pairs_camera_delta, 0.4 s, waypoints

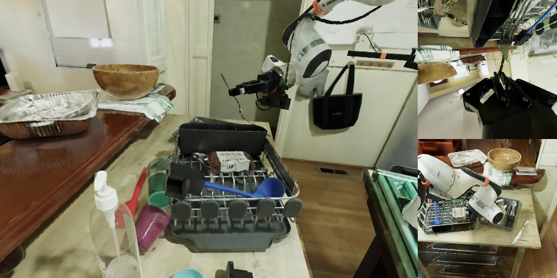R 82 -151 698, -90 33 -30, 38 24 -89, 13. Camera 452, 4 -89 -45

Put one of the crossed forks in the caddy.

position x=+5 y=-21 z=-6 rotation rx=+0.3 ry=-1.6 rz=+4.4 grip=-13
